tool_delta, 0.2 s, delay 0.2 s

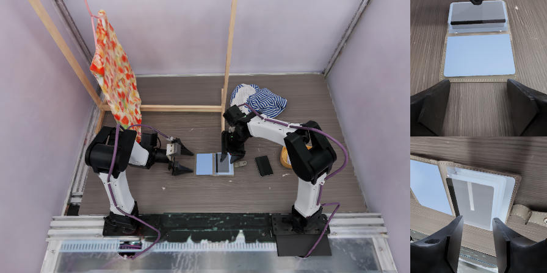R 70 926 424, -31 95 1, 95 31 -2, 36. L -78 944 420, 98 20 -1, -1 1 -100, 71. Camera 968, -2 87 50, 100 2 0

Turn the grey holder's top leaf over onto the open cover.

R499501504499499500500 L491501502499500499499
